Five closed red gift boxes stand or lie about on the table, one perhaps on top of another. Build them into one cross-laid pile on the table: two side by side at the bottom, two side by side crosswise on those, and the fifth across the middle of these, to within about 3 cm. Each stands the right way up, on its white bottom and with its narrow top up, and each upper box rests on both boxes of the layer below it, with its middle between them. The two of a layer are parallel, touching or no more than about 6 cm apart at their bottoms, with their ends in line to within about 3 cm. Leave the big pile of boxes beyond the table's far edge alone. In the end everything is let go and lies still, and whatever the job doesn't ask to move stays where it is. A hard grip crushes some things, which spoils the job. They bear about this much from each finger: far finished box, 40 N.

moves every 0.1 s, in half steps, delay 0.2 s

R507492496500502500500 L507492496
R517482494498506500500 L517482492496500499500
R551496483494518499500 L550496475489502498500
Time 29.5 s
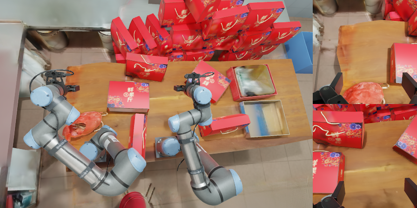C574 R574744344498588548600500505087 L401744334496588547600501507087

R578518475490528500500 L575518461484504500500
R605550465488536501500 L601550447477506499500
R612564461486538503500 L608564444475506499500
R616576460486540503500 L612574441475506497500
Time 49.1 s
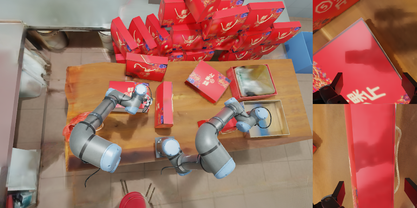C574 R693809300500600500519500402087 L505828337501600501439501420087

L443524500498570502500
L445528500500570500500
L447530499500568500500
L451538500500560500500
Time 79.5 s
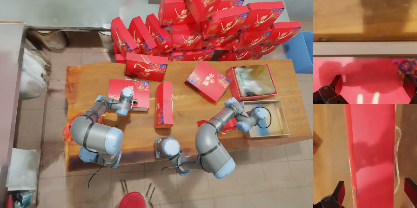C574 R693809300500600500519500402087 L484850339500600501400500500088

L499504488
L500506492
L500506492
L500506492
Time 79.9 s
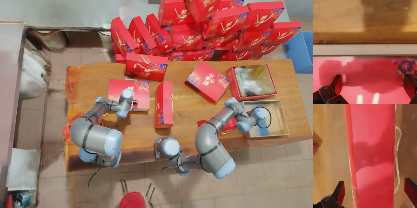C574 R693809300500600500519500402087 L484850337500600502400500500088

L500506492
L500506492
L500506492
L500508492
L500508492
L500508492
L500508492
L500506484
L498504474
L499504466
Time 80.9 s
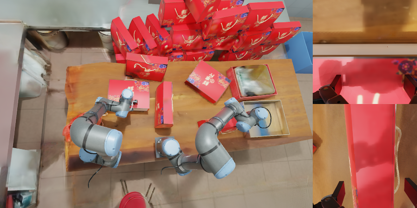C574 R693809300500600500519500402087 L484850338500600502400500500088

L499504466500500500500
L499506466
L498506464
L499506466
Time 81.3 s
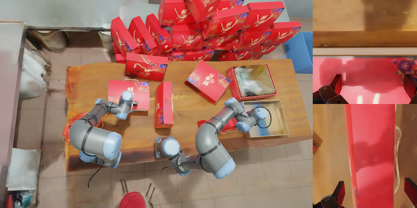C574 R693809300500600500519500402087 L484849334500600503400500500088

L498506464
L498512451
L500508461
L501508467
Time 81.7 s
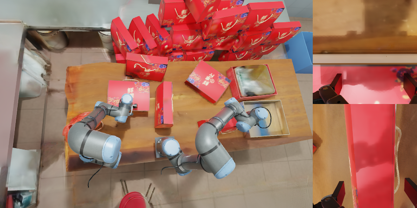C574 R693809300500600500519500402087 L484849329500600503400500500088

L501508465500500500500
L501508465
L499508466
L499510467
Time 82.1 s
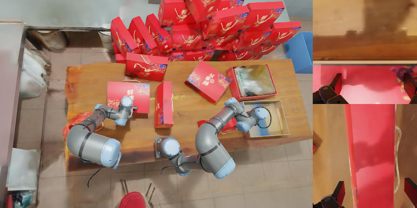C574 R693809300500600500519500402087 L484850324500600503400500500088

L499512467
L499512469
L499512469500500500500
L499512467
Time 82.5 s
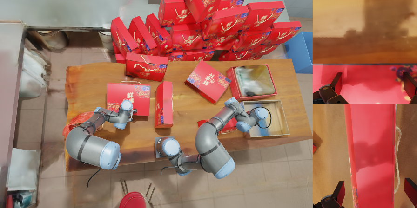C574 R693809300500600500519500402087 L484851318500600504400500500088

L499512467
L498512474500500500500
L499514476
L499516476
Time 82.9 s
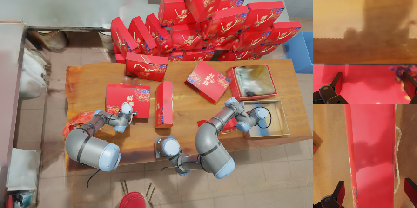C574 R693809300500600500519500402087 L484853314500600504400500500088

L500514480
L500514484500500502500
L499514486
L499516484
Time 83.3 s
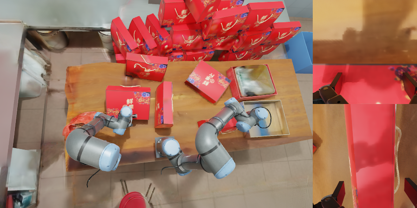C574 R693809300500600500519500402087 L485855310500600505400500500088

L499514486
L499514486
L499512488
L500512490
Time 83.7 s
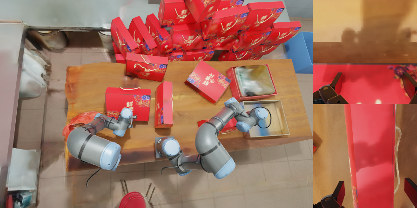C574 R693809300500600500519500402087 L484857308500600505400500500088

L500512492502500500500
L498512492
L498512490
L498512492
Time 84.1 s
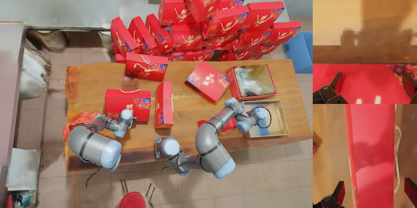C574 R693809300500600500519500402087 L485859307500600506400500500088

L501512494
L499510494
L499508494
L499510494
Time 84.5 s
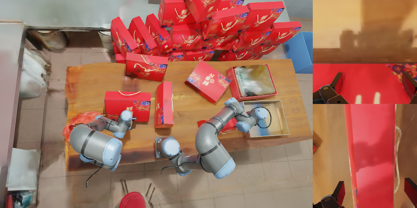C574 R693809300500600500519500402087 L485861306500600506400500500088

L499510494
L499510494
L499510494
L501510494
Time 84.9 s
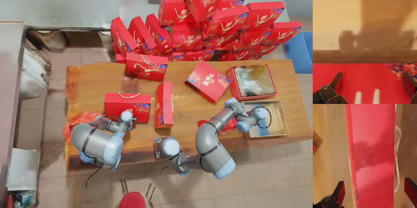C574 R693809300500600500519500402087 L484862305500600506400500500088

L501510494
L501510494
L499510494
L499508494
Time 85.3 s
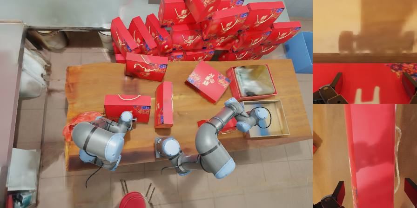C574 R693809300500600500519500402087 L485864305500600506400500500088

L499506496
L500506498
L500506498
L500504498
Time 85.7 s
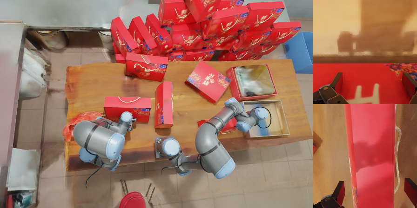C574 R693809300500600500519500402087 L485865304500600506400500500088

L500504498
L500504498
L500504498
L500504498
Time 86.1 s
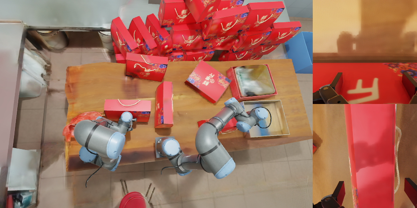C574 R693809300500600500519500402087 L485865304500600506400500500088

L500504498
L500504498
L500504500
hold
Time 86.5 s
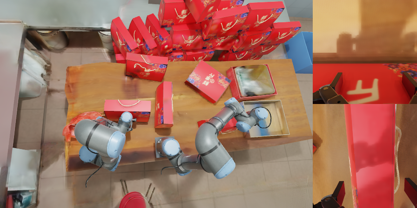C574 R693809300500600500519500402087 L485866304500600506400500500088

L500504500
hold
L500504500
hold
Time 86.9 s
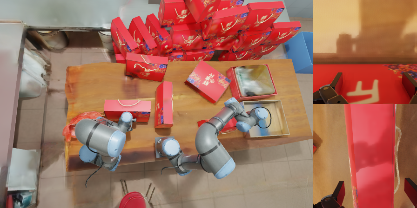C574 R693809300500600500519500402087 L484866304500600506400500500088

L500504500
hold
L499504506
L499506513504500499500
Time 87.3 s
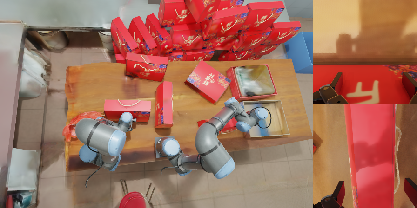C574 R693809300500600500519500402087 L484867304500600506400500500088

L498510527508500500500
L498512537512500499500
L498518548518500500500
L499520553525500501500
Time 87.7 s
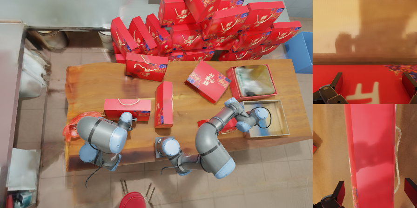C574 R693809300500600500519500402087 L484868307500600509400500500088

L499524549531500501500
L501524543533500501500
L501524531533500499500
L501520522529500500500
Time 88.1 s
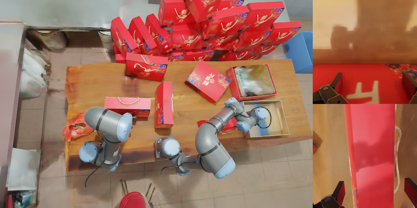C574 R693809300500600500519500402087 L484871316500597525400500500088

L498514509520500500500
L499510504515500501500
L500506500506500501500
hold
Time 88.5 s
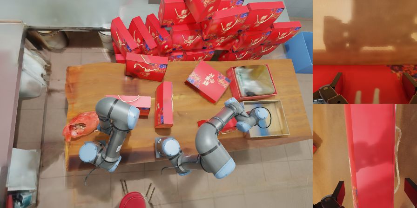C574 R693809300500600500519500402087 L484875320500591541400500500088

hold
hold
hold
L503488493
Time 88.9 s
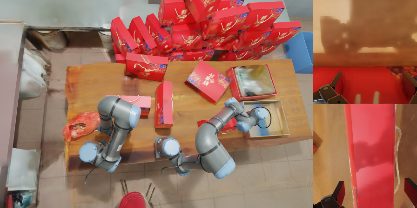C574 R693809300500600500519500402087 L484875320500591542400500500088

L506478482
L521446467498500498500
L537424461494500499500
L560392464492502500500
L571382470492502502500
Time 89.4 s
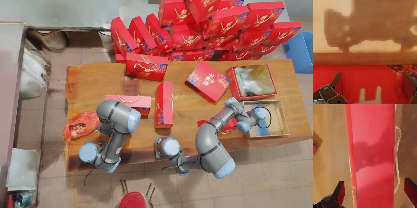C574 R693809300500600500519500402087 L487869316500591542400500500088

L584372480492500500500
L584374484490500500500
L587376493489500498500
L589378497488502501500
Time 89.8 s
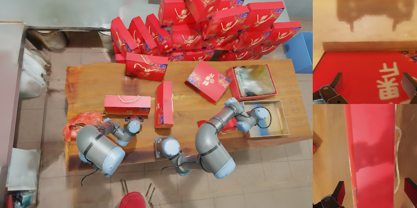C574 R693809300500600500519500402087 L502845310500594535400500500088

L593380504487500499500
L596382510486500501500
L598392528485500499500
L602400543484502500500
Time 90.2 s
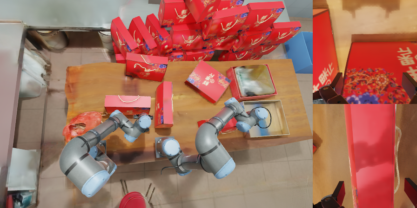C574 R693809300500600500519500402087 L516826310500596529400500501088

L605426567480502500500
L606442581478502501500
L609458587478500501500
L612460580478500501500
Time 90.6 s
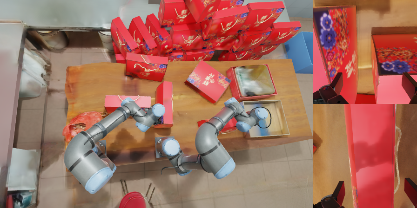C574 R693809300500600500519500402087 L535809319500598518400500502088

L606478565480500500500
L598494554482502500500
L567526535488500501500
L545544521492500502500
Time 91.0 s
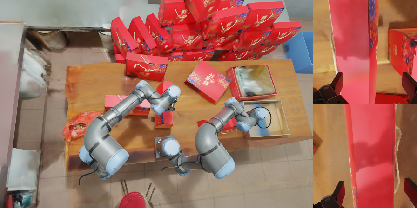C574 R693809300500600500519500402087 L555802333500600505400500502088

L516546507
L509532504
L500516500
L500512498
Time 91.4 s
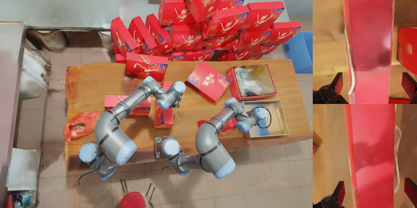C574 R693809300500600500519500402087 L562808337500600501400500502088

L500504498
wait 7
L500508500
L500514498
L500524498
L499530496
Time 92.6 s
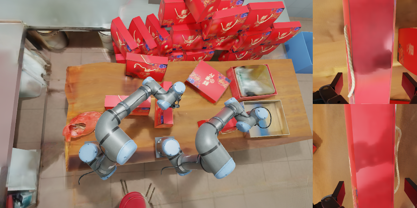C574 R693809300500600500519500402087 L563810337500600500400500502088

L499536496
L497538497
L498534498
L498530498
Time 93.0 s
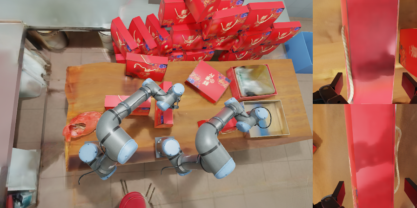C574 R693809300500600500519500402087 L562816336500600500400500502088

L500528500
L500528500
L500526500
L500522500
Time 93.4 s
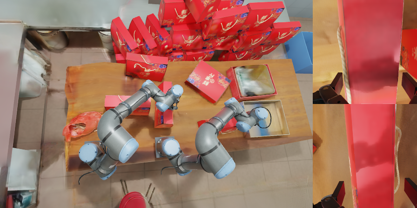C574 R693809300500600500519500402087 L562821336500600500400500502088

L500516500
L500512500
L498506498
L500502500
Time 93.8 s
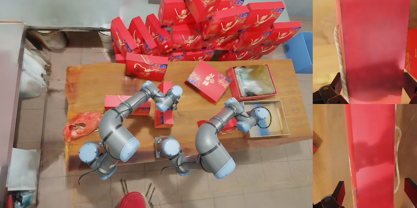C574 R693809300500600500519500402087 L562824336500600500400500502088

L500498500500500498460
L500496500500500498460
L500496500500500498460
L498496502500500500460
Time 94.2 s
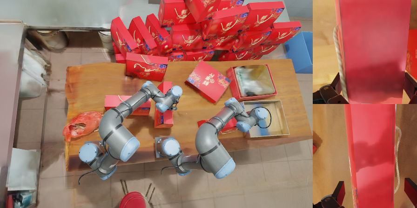C574 R693809300500600500519500402087 L562825336500600500400500502081

L498496502500500500460
L498496502500500500460
L498496502500500500460
L500496502
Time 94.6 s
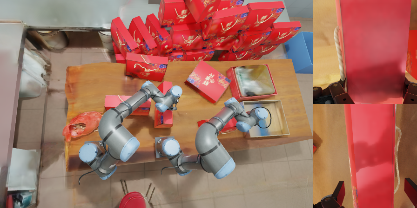C574 R693809300500600500519500402087 L562825336500600500400500502072

L500496502
hold
hold
hold
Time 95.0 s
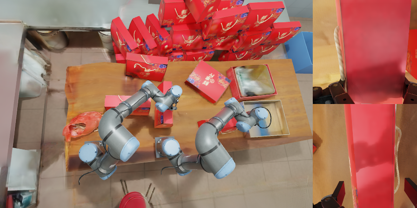C574 R693809300500600500519500402087 L562825336500600500400500502071

hold
L500486500500498500490
L502474502500496500490
L509446512500482500490
L513430522500470500490
L517418533500452500490
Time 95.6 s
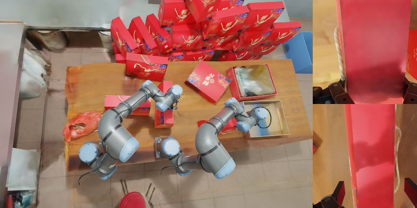C574 R693809300500600500519500402087 L562821336500600499400500500071

L517422539500444500490
L516432546500438500490
L512442546500440500490
L507452550500440500490
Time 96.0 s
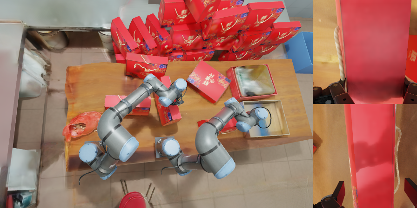C574 R693809300500600500519500402087 L565807342501600500404500471071

L501454553500438502490
L492464559498438502490
L487468562500438500490
L470478568500440500490
